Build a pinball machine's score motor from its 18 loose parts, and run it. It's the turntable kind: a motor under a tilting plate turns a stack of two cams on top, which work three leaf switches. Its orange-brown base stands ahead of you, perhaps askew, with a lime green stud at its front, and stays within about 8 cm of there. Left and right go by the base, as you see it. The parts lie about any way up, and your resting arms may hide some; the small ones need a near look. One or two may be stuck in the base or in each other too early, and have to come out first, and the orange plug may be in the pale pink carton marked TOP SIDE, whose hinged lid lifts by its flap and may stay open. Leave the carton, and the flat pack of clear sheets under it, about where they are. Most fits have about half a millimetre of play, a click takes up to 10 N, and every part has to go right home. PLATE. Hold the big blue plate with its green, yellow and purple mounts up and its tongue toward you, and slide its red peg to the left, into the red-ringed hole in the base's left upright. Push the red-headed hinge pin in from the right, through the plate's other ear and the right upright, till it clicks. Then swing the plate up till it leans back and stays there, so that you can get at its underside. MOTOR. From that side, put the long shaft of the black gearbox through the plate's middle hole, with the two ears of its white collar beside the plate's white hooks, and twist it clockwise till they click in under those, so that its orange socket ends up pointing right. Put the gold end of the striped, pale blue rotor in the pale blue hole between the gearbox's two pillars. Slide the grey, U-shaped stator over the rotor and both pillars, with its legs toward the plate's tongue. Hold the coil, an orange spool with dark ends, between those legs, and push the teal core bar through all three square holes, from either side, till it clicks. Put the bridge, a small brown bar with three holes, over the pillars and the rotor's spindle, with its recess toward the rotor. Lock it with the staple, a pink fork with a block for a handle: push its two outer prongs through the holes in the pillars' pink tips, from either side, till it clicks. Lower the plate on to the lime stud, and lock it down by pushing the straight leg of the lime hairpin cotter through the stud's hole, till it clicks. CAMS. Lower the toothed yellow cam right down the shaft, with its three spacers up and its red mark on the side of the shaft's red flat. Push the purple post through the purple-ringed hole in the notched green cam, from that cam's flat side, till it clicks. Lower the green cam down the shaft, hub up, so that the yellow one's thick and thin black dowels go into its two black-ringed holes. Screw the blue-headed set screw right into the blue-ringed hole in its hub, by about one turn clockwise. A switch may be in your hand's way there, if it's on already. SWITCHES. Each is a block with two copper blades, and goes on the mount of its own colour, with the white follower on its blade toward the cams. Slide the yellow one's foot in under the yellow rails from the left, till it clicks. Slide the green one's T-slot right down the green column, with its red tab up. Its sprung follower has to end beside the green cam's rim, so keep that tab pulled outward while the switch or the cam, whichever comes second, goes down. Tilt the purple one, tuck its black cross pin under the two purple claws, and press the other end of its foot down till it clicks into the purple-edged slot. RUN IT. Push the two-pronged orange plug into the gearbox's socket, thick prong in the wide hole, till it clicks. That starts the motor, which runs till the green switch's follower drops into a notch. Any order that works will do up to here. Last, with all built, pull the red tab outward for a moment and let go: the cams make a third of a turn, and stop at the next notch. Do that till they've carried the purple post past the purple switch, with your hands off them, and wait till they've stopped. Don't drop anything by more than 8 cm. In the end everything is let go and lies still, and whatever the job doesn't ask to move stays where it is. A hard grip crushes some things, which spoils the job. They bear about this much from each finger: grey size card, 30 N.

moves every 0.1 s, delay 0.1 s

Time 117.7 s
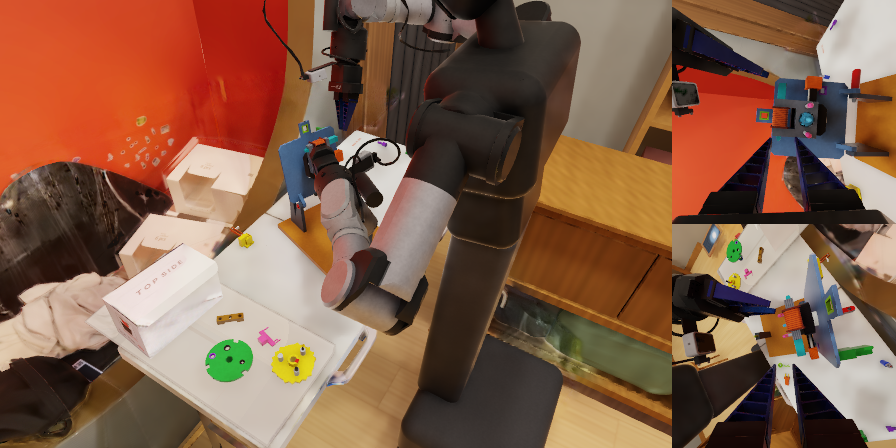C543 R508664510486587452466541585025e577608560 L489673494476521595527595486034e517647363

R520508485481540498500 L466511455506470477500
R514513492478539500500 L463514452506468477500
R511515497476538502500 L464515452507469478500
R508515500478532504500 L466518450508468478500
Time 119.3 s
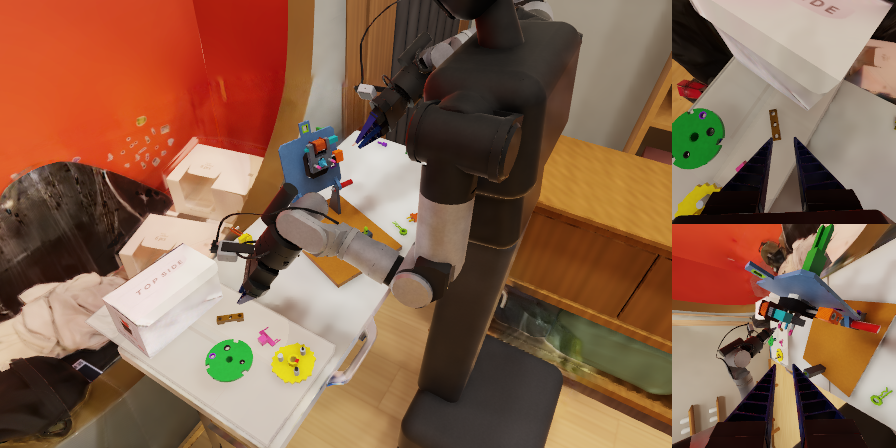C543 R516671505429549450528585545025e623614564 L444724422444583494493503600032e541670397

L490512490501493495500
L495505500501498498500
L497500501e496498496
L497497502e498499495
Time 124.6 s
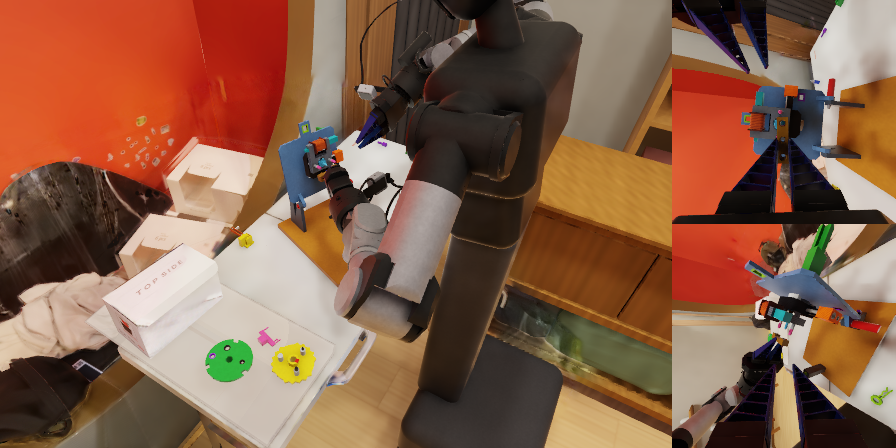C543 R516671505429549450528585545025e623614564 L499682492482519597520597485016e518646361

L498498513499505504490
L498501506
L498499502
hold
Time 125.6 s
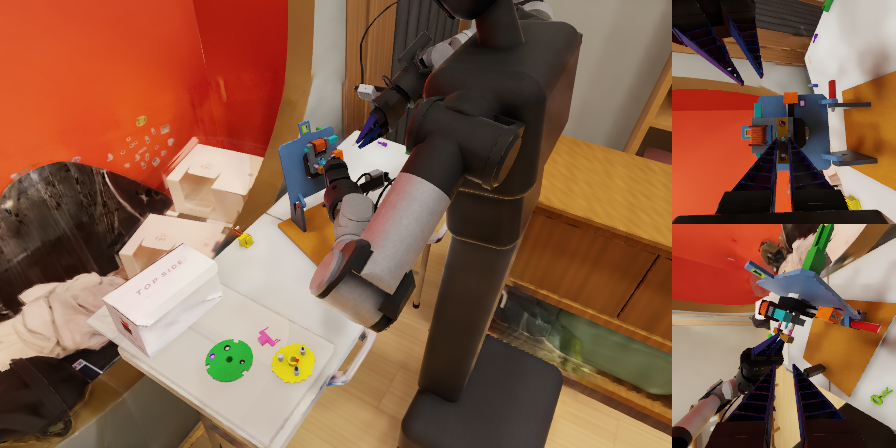C543 R516671505429549450528585545025e623614564 L498682497487521597512597480016e509644366

L497500504
L496502505
L497501505
L498502502
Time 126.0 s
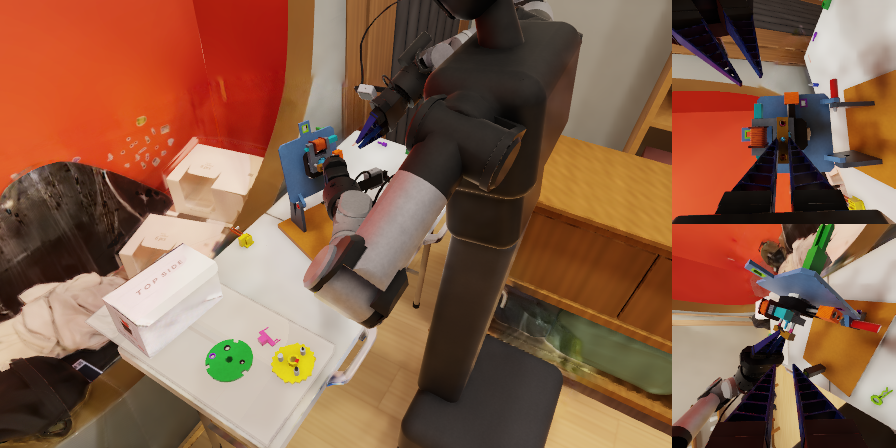C543 R516671505429549450528585545025e623614564 L497682498487521597511597480016e507644367

hold
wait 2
L498501503
L496502505
L495502506
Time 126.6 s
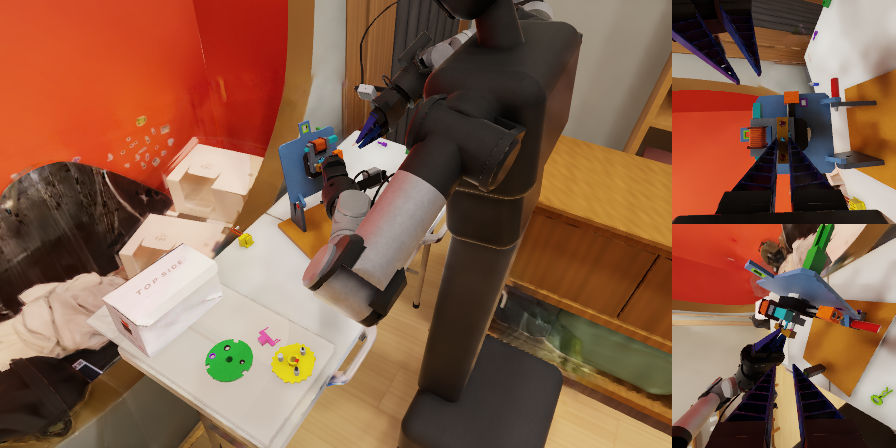C543 R516671505429549450528585545025e623614564 L497682499487521597511597480016e506644368

L495502505
L496501505
L495501505
L496501504
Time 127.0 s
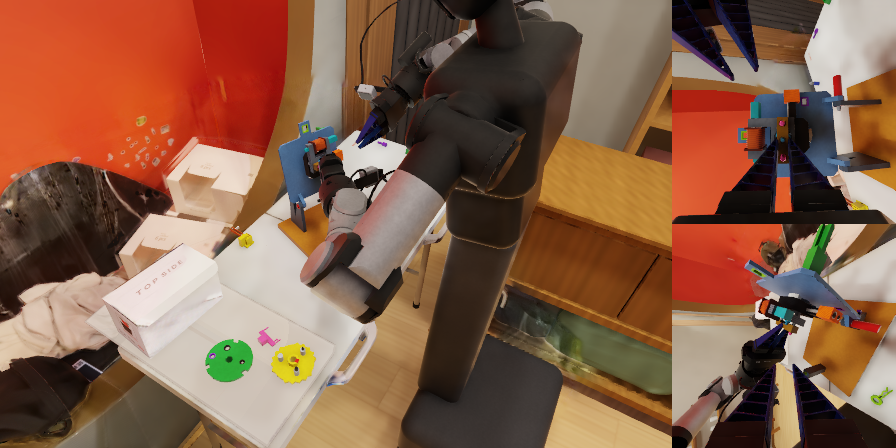C543 R516671505429549450528585545025e623614564 L495683501487521597511597480016e505645370

L498500502
hold
hold
hold
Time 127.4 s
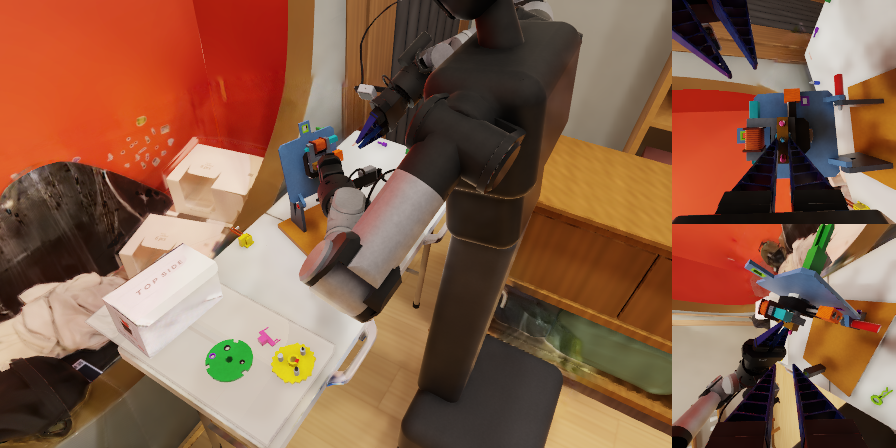C543 R516671505429549450528585545025e623614564 L495683502487521597511597480016e505645371

hold
L500500500
L500500500500500500514
L500500500500500500513
L500500500500499500510
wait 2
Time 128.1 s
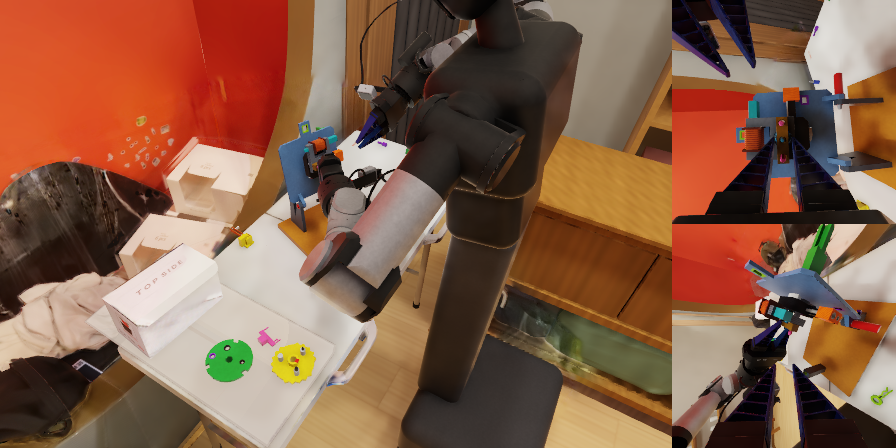C543 R516671505429549450528585545025e623614564 L494683502486522597511597480027e505645371

hold
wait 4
L501498492
L502497483
L496500469499494493500
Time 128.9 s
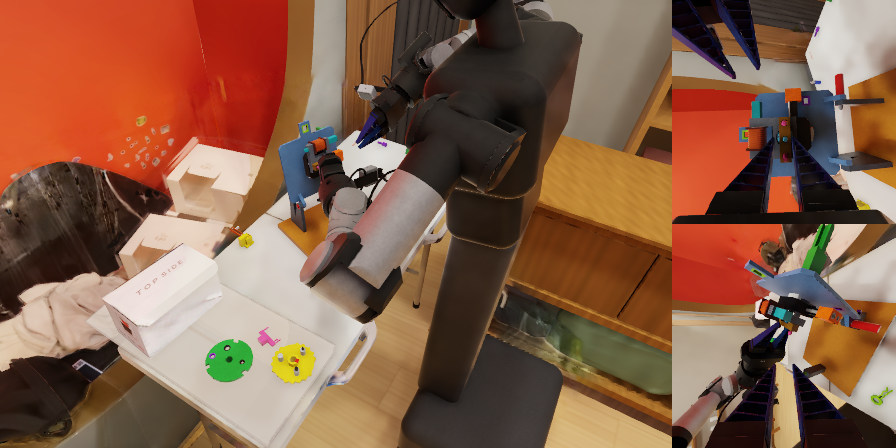C543 R516671505429549450528585545025e623614564 L495682500486521597510597480027e506644369

L490502461498488487500
L483506451497481480506
L478509445496476474506
L478514442495474472500
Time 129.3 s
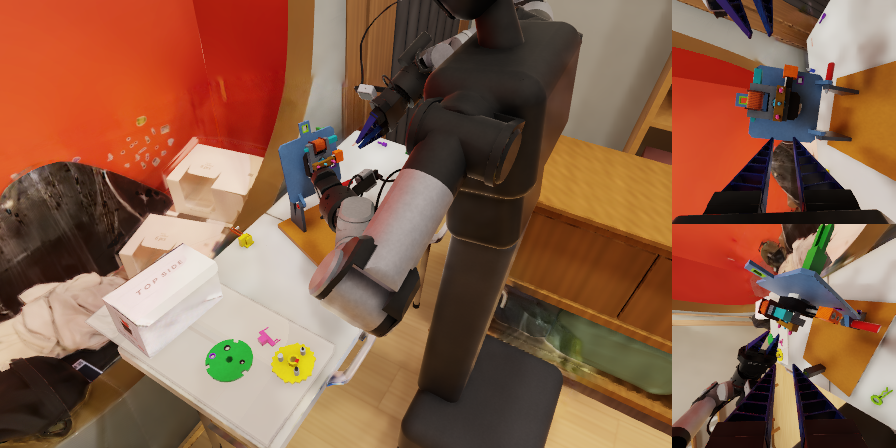C543 R516671505429549450528585545025e623614564 L489684483471529591537591482031e510636358

L479516442495474472500
L483520442494475473500
L484522443494476474500e503467485
L486525444495477475500e502469489
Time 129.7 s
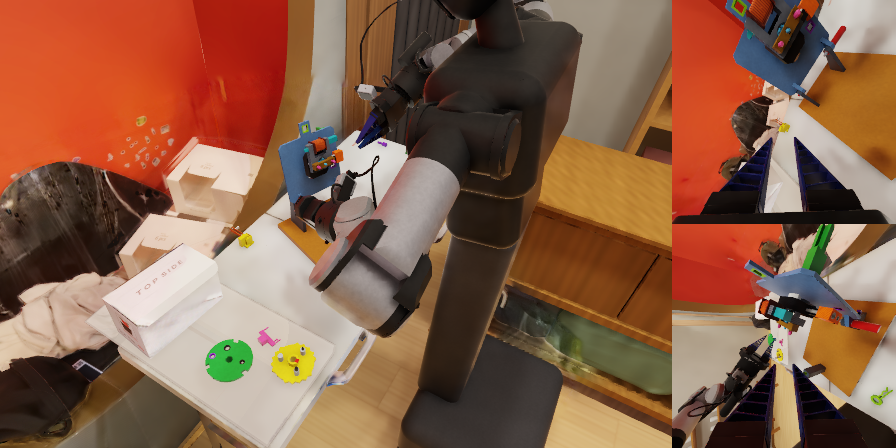C543 R516671505429549450528585545025e623614564 L481692459457552574575566498033e510622350

L485527444495477476500
L483529444494477477500
L481529445495478479500
L480530445495478481500
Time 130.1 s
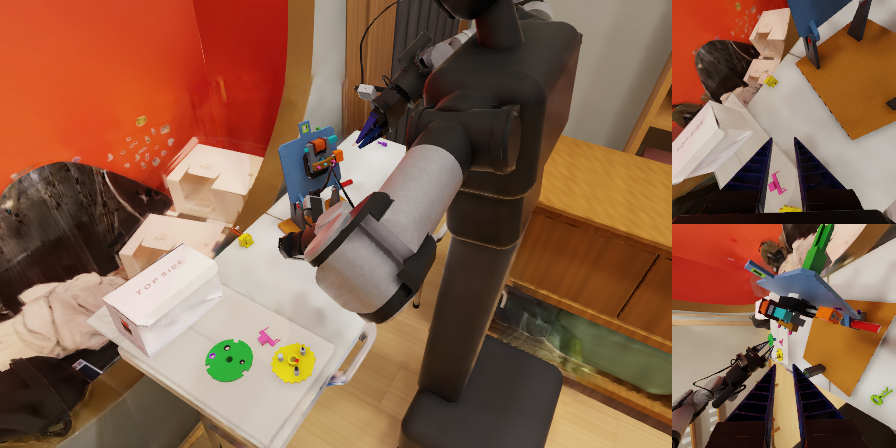C543 R516671505429549450528585545025e623614564 L475703436458572554590536523033e509610348

L479531444495478481500
L478531447496478482500
L476532448497478483500
L480530456497481485500
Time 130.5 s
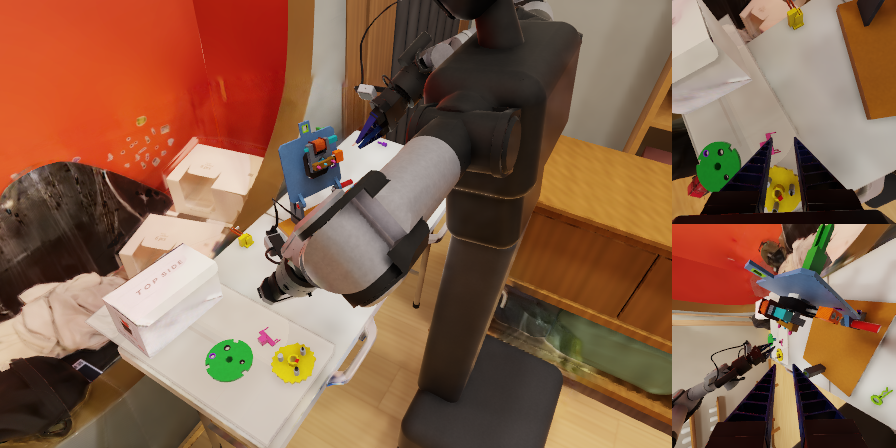C543 R516671505429549450528585545025e623614564 L469717414467587537585511551033e506603350

L481526462497484488500
L487520479499491493500
L489515489499495497500
L495508497
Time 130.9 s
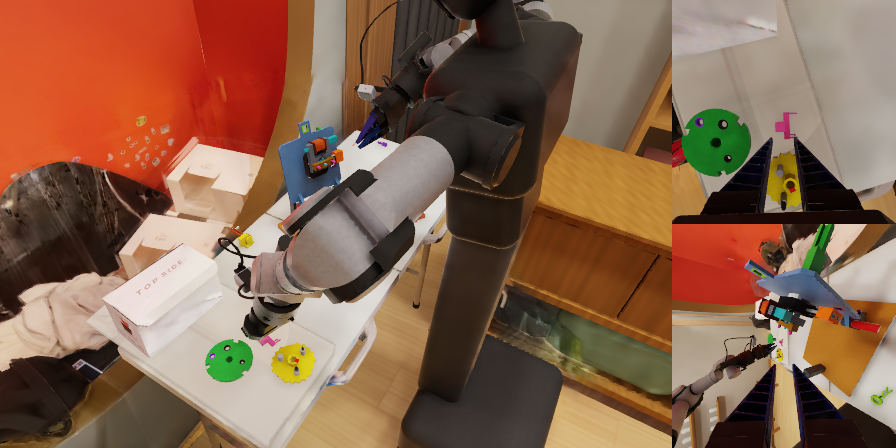C543 R516671505429549450528585545025e623614564 L463727402474592529575500566033e502605352

L497502498
hold
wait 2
L498504500
L497509502
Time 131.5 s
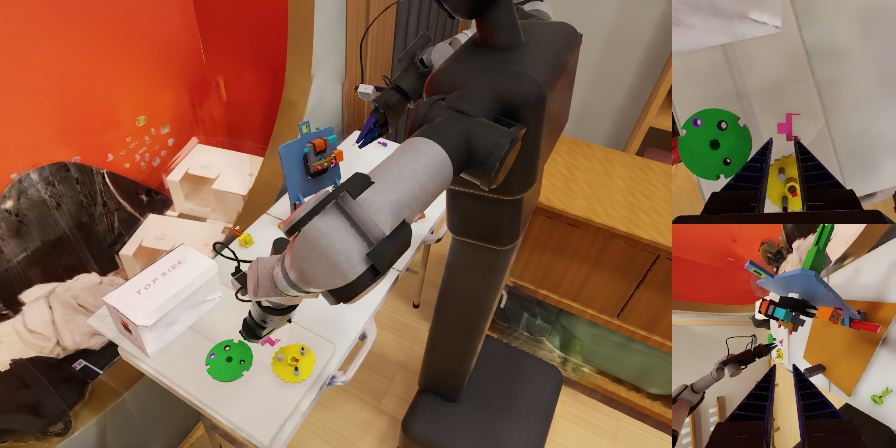C543 R516671505429549450528585545025e623614564 L462728402475593528574500567033e501607353

L496513504
L495514504
L495510502
L497507501
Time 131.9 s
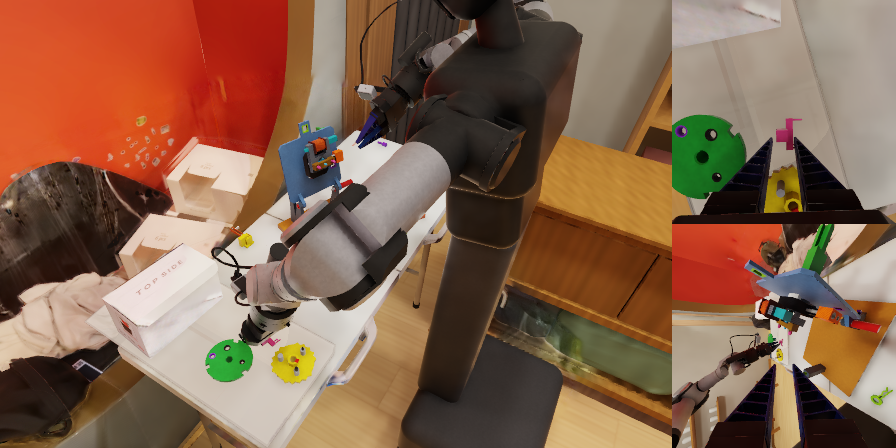C543 R516671505429549450528585545025e623614564 L461733403475593528574500567033e501612354

L498504500
L499502500
L499500500500500500467
L500500500500500500467
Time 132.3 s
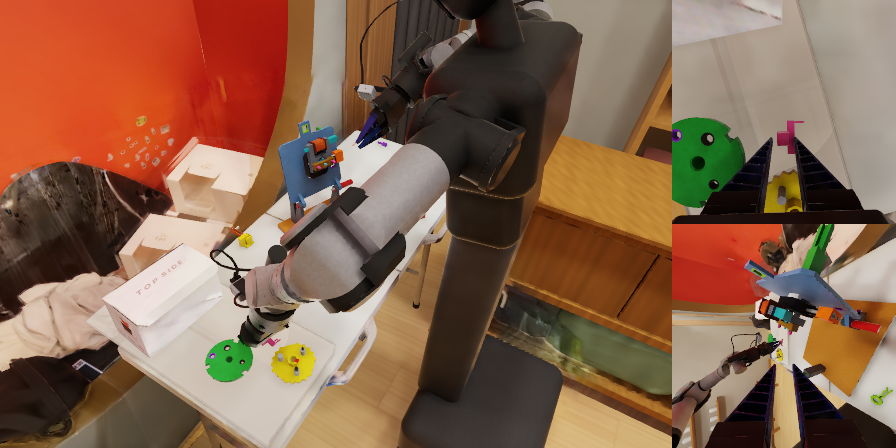C543 R516671505429549450528585545025e623614564 L460735403475593528574500567026e501614355

L499500500500500500481
L499500500500500500484
L499500500500500500484
L500500500500500500484
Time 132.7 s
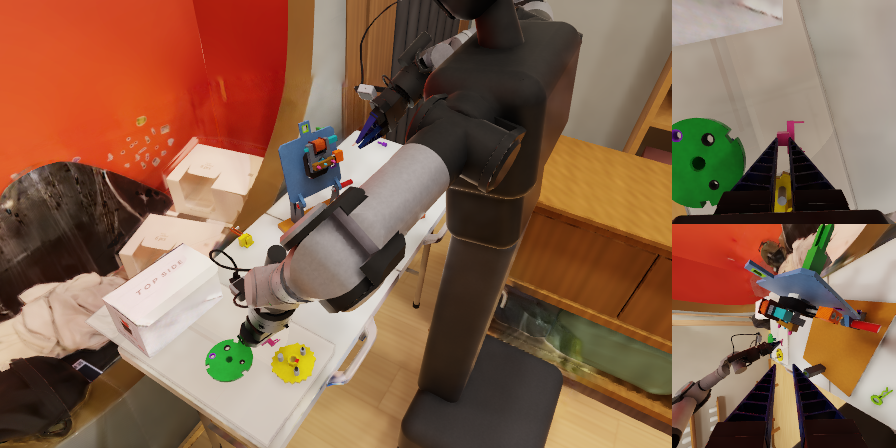C543 R516671505429549450528585545025e623614564 L460735403475593528574500567017e500613355

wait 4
L501491501
L501482501
L511477519501509507490
L522478538503516512490
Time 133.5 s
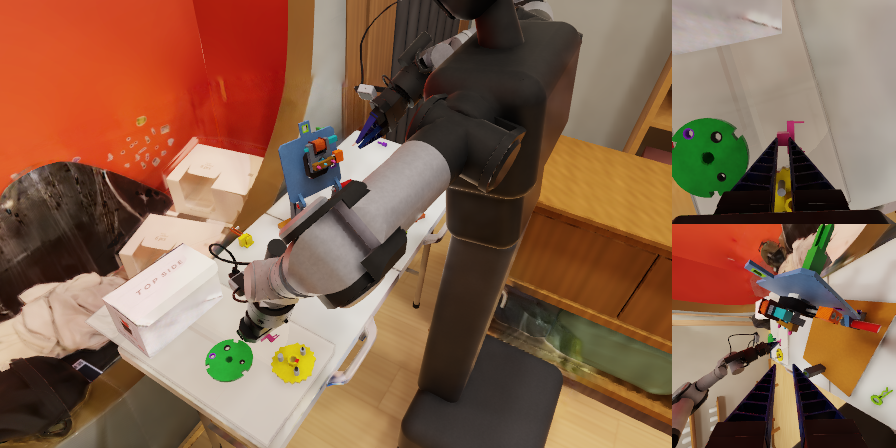C543 R516671505429549450528585545025e623614564 L460730405473592529575502566017e501611354

L532479554507519514490
L530479556509518514490
L529478554509516513490
L526474553510516514490
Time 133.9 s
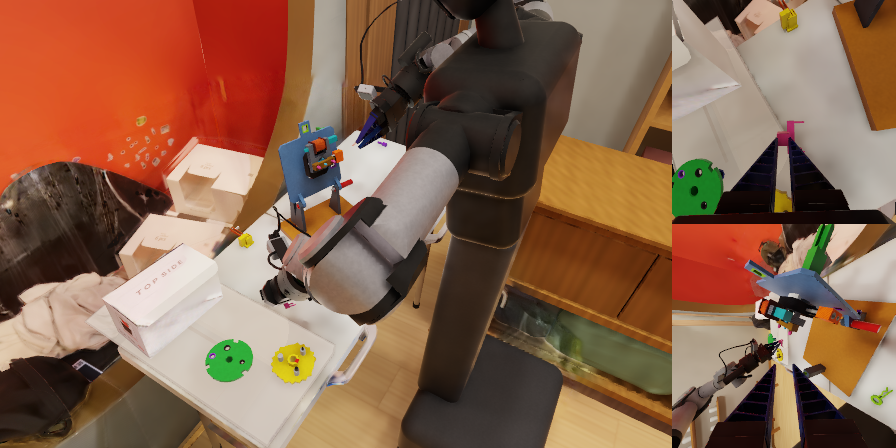C543 R516671505429549450528585545025e623614564 L470721425464582545588514544017e508615350

L526470551510516515490e525524492
L525468548509515516490e525525494
L523464546508514517490
L522462545507514519490
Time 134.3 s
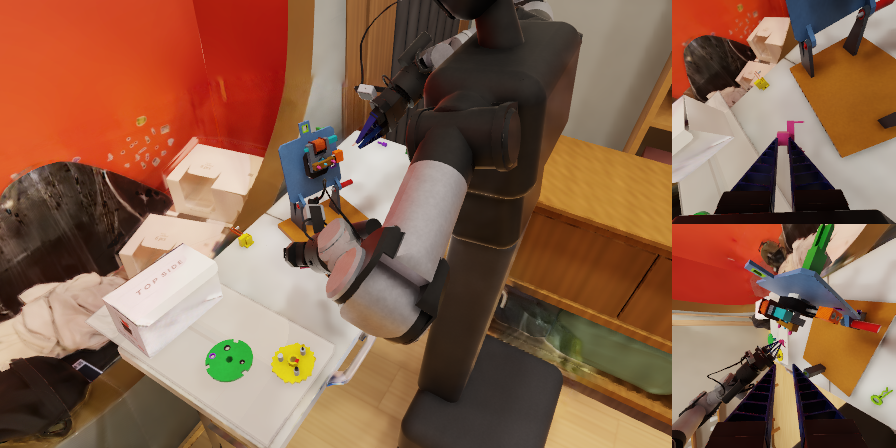C543 R516671505429549450528585545025e623614564 L480708446460565564591531526017e517625347

L521459545505515521490
L521459544504515523490
L519457546503516526490e507526512
L519460546501516527490
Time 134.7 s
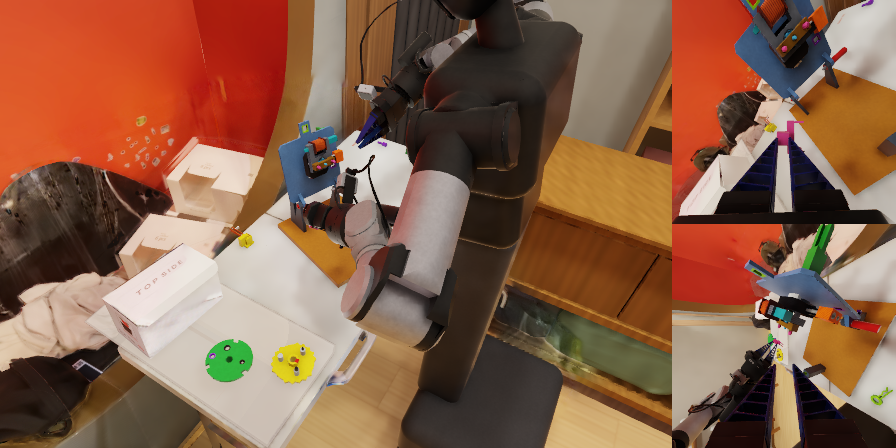C543 R516671505429549450528585545025e623614564 L488691465457546577580560509017e521634350

L518462549499518529490
L519465551497520531490
L517470552497521531490
L514475551497521530490
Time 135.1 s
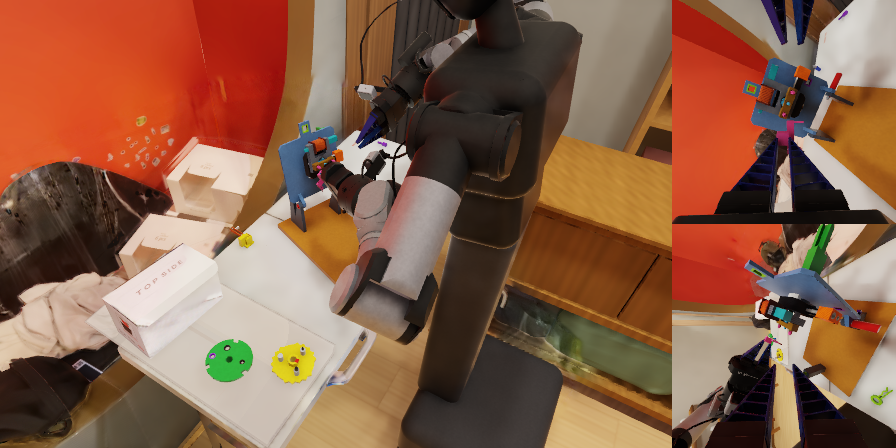C543 R516671505429549450528585545025e623614564 L496677485463531588546588489017e516643359

L505485538497516523490
L498492527498510515490
L494499515499505508490e491500511
L494501509500503504490
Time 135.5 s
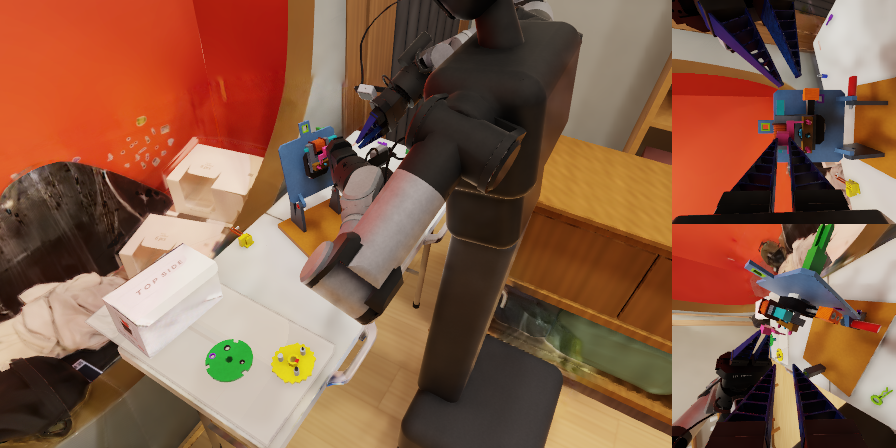C543 R516671505429549450528585545025e623614564 L497671499473524593516597479017e505644370

L495502503
L497500501
hold
hold
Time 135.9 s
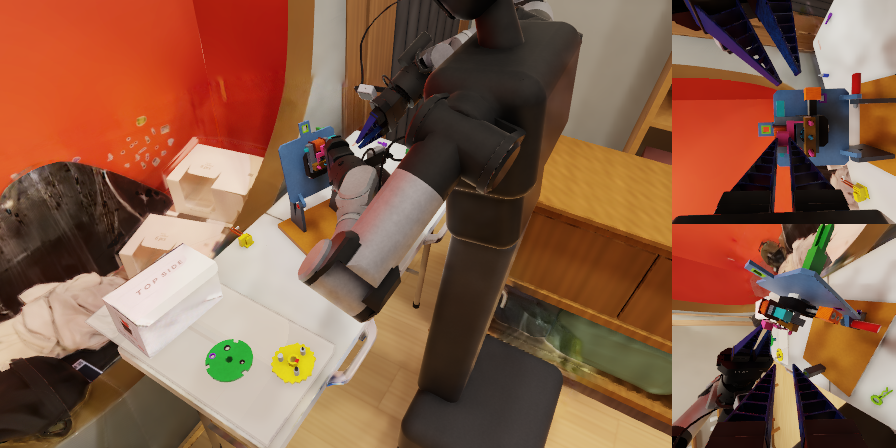C543 R516671505429549450528585545025e623614564 L496671501474524594513597479017e505644371

L499501499
L500502498501501500490
L500504498
L499507497
L500507498
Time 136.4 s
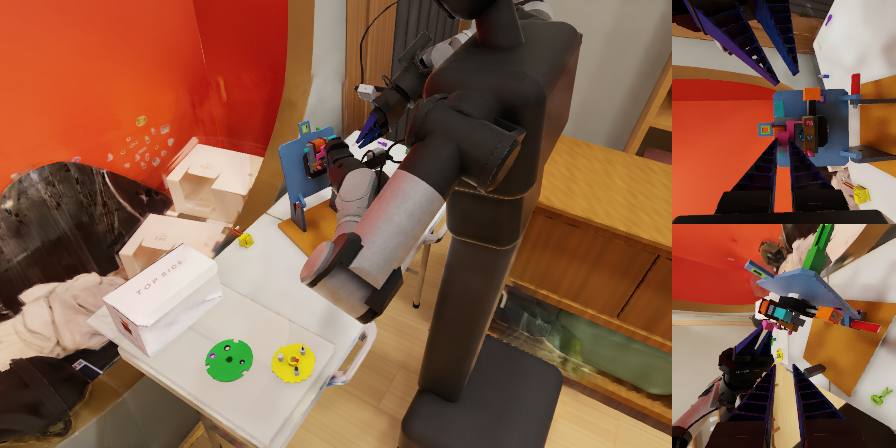C543 R516671505429549450528585545025e623614564 L496672500475523594513597480017e506645370

L501507498
L500505499
L500504499
L500503499
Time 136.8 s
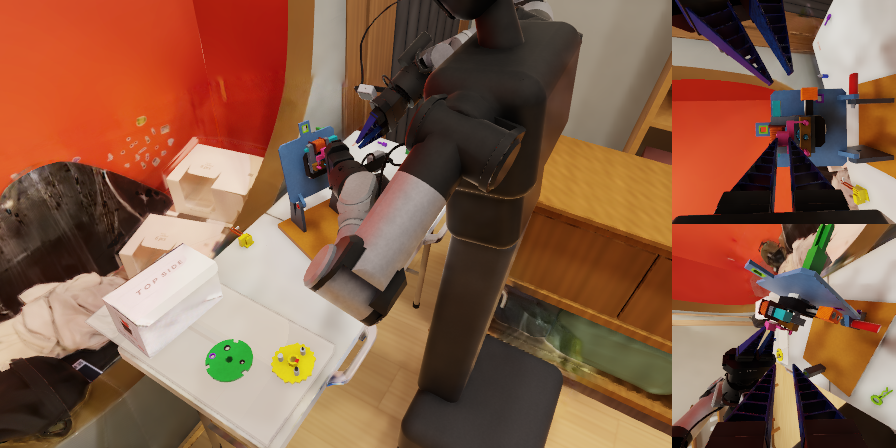C543 R516671505429549450528585545025e623614564 L496673500475522594513597480017e507645370

L500503499
L500503499
L500503499
L500503499
L500503499
L500503499
L500503499
L500503499
L500503499
L500503499
L499498500
L498493501
L499493501
L500494501
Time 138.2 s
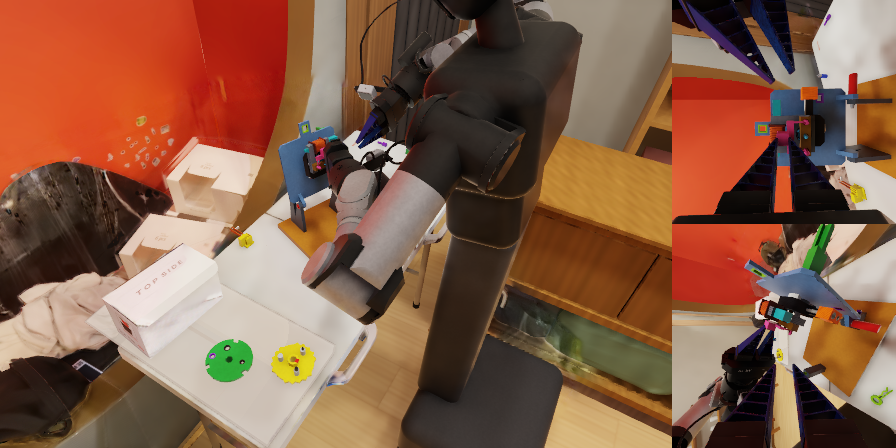C543 R516671505429549450528585545025e623614564 L496673500475523594514597480017e506645370

L500498500
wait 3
L500501500
L500504499
L501507499
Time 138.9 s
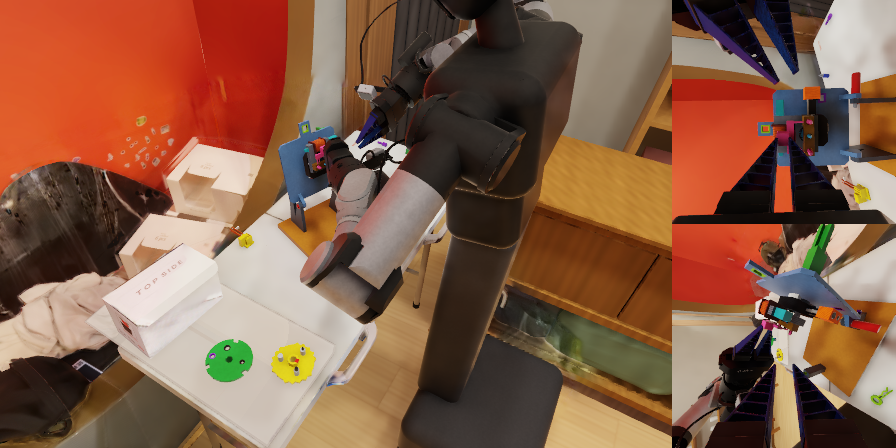C543 R516671505429549450528585545025e623614564 L496672500475523594513597480017e506644370

L501507499
L500504499
L500503499
L500502499
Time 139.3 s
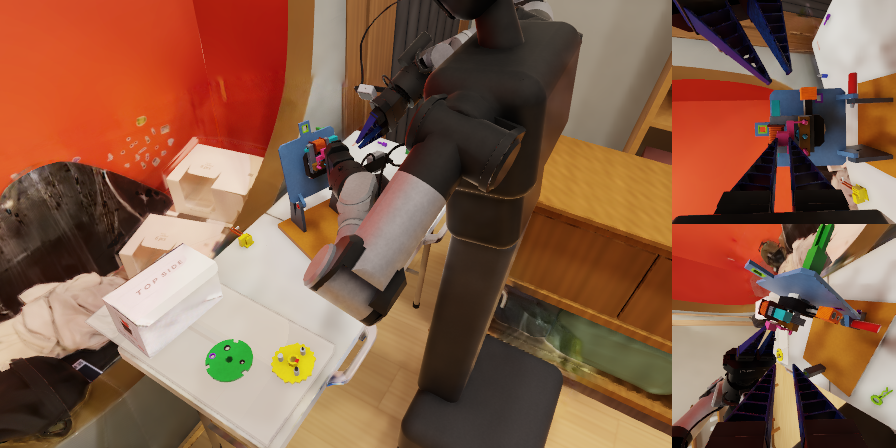C543 R516671505429549450528585545025e623614564 L496674500475523594512597480017e507645369

L500502500
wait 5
L500504499
L501506498
L501508498
L500508499
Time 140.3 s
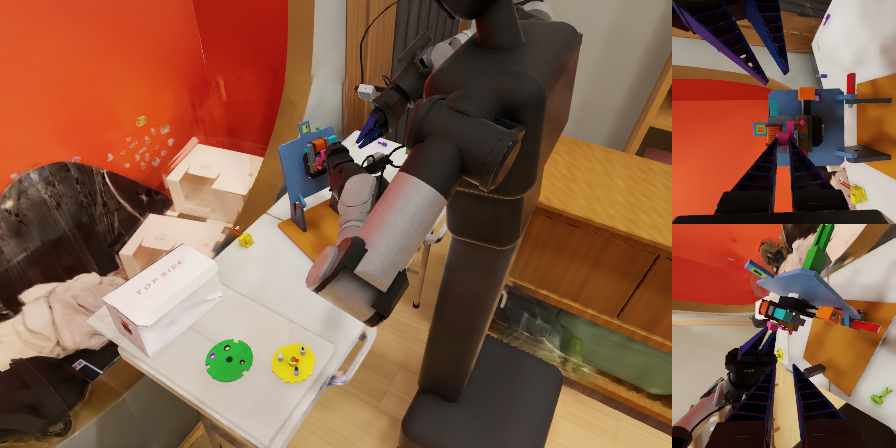C543 R516671505429549450528585545025e623614564 L496675500475523594513597480017e508646369

L500506499
L500506499
L500503499
L500503499
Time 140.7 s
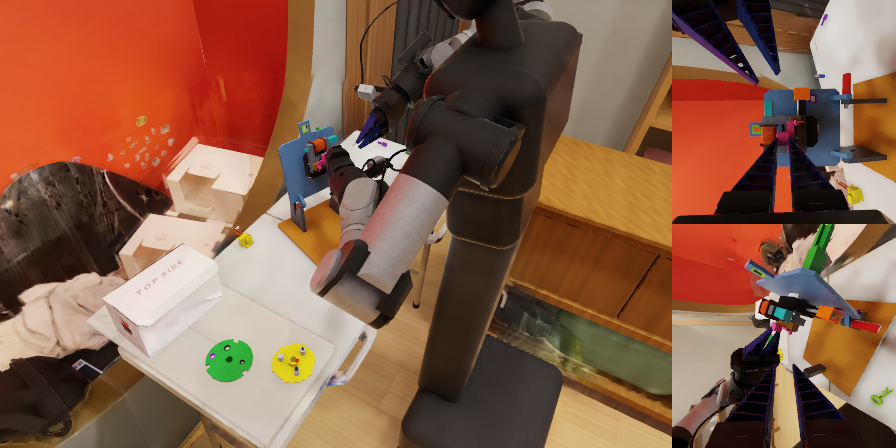C543 R516671505429549450528585545025e623614564 L497677500475522594513597480017e509647369

L500502500
L500502500
L500502500
L500502499
L500502499
L500502500
L500502500
L500502500
L500502499
L500502499
L500502500
L500501500
L500500500
L500501500500499500514
L500501500500499500513
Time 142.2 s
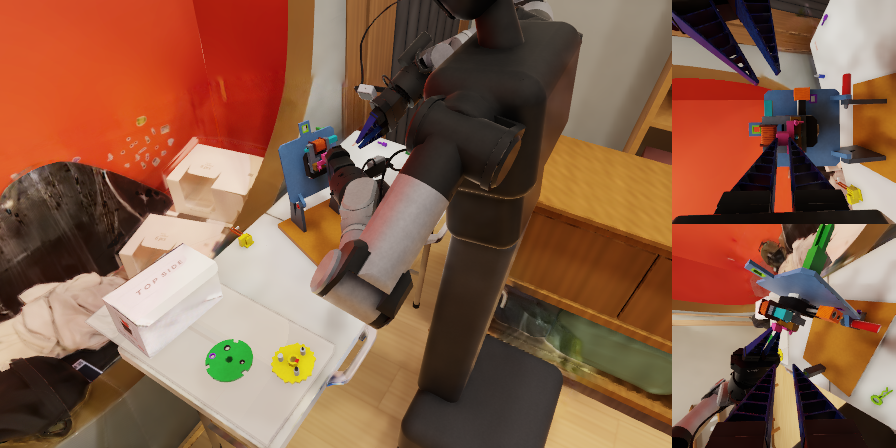C543 R516671505429549450528585545025e623614564 L497677500475522594513597480018e509647369

L500500499500500500511
hold
hold
hold
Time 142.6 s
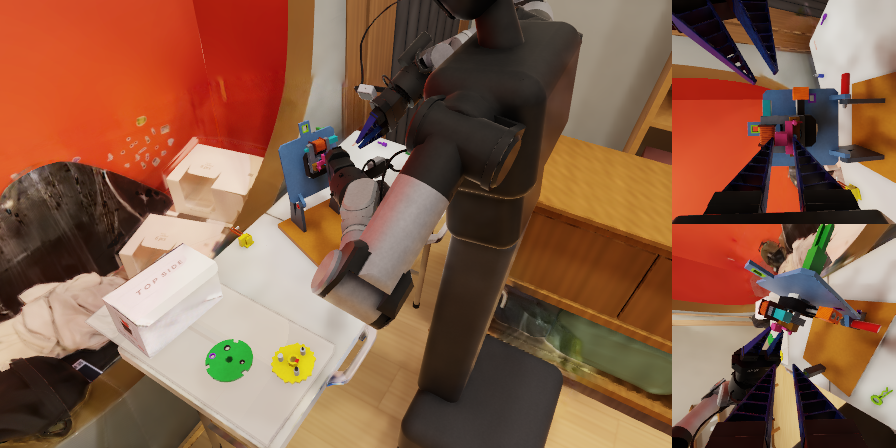C543 R516671505429549450528585545025e623614564 L497677499475523594514597480029e510647368

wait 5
R500502514495505496495 L502499494
R499503528490511493495 L503497487
R495509540482519484500 L502502481499495487500
R492512541474523476500 L500505480498490475500
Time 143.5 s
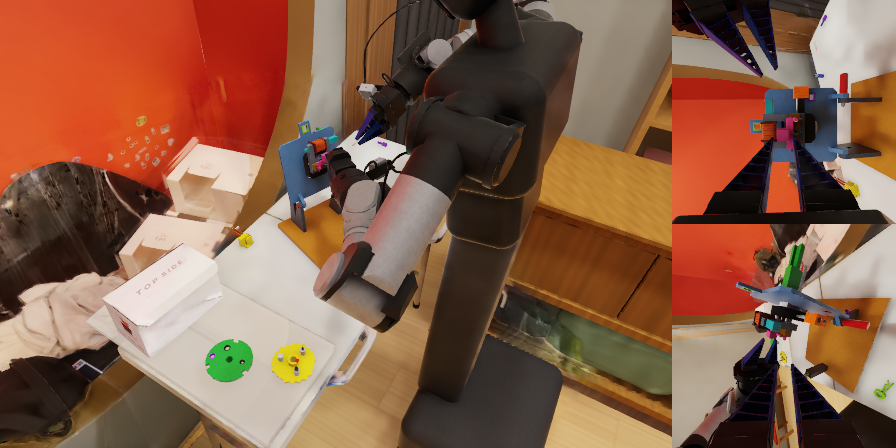C543 R516672511428550452540587530021e625614564 L497677496475524594518596480029e511646366

R489511536471523474500 L501511483497487467500
R488508528470523475500 L503516486497486462500
R489507520470521476500 L506518487496486460500
R489506516470519477500 L507519486494485459500
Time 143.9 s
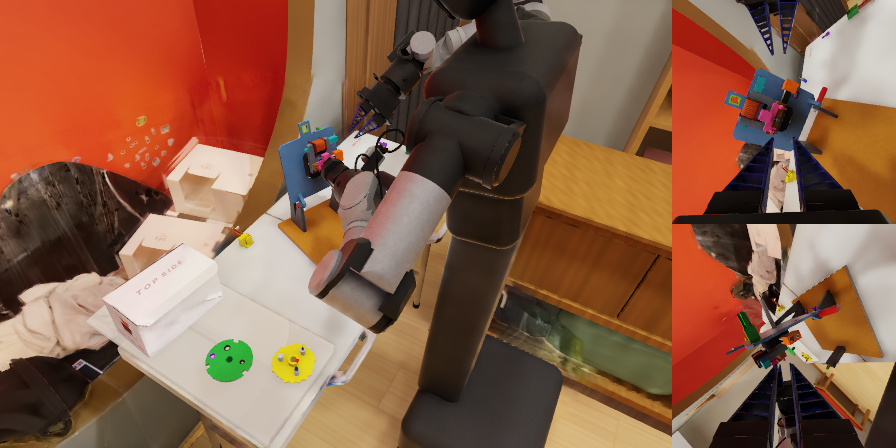C543 R513676524432556452571566476021e621615564 L499684488474542587567573484029e508641364

R490504512472518479500 L508518485494484459500
R491503510473517480500 L508516485495483459500e491489499
R491503507472515481500e488515498 L504513484494482460500
R490503505472515481500e487517497 L500511483494480461500
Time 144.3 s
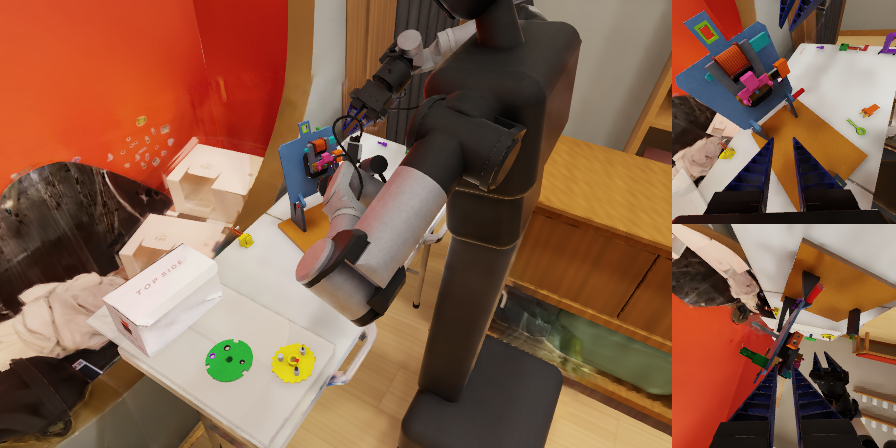C543 R509677528436554445574522436021e615618565 L505691482489562577599516501029e504636364

R490501504475514484500 L494507483494478463500
R492502502479511487500 L492504484494476462500
R493505498486507491500 L487500484495475463500e496484494
R492505496491504494500 L485499482495474464500e500485492
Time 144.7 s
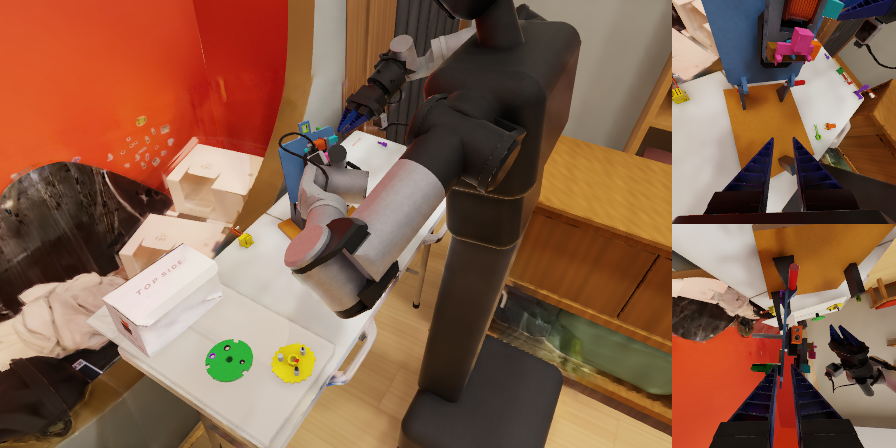C543 R506678529437549439561483423021e611623564 L504694475505571570585461534029e500629362

R495502496496501497500 L484500479495474463500
R499501498 L485500477496474462500
L487503472496475462500
L493505467497477461500
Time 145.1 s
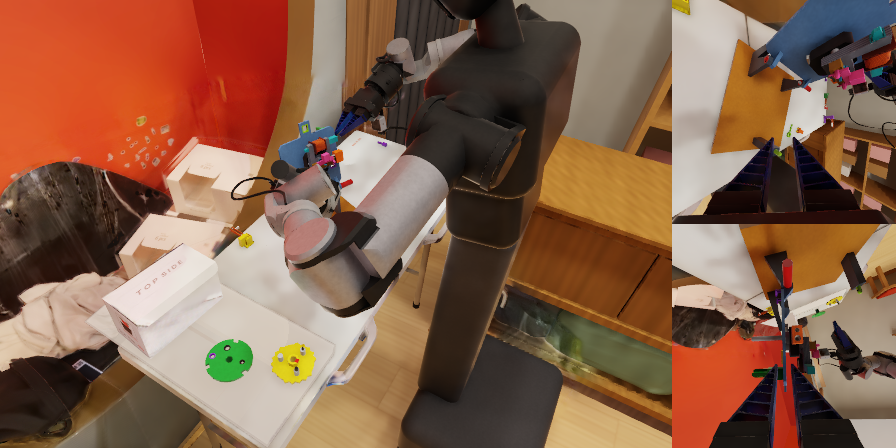C543 R504679529438548438559476423021e609624563 L500692467520569570533428561029e501623358

L507508459500480459500
L518510455502483458500
L527512459504489466500
L529509466506493475500e532521490
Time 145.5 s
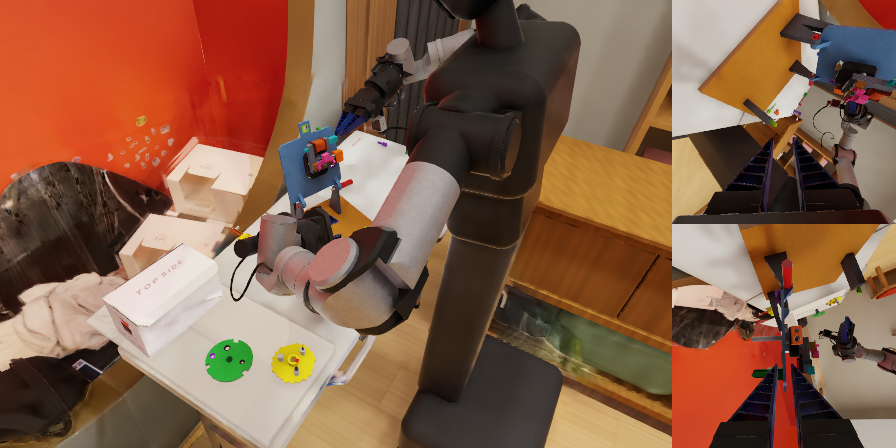C543 R504679529438548438559476423021e609624563 L505694451537551578473426561029e510626352

L525505477505496484500
L516503485504498491500
L507501494503499496500
L502501498
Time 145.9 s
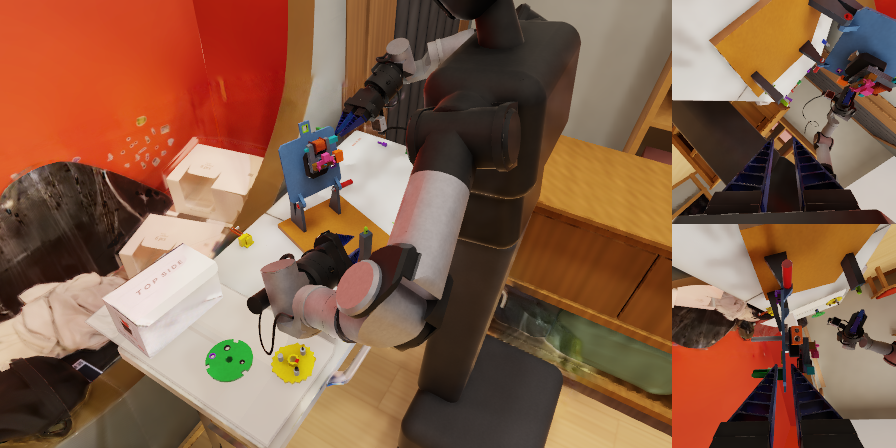C543 R504679528438548438559476423021e609624563 L514696443542537583455429555029e519632349

hold
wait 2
R496502496
R492505493
R490507490
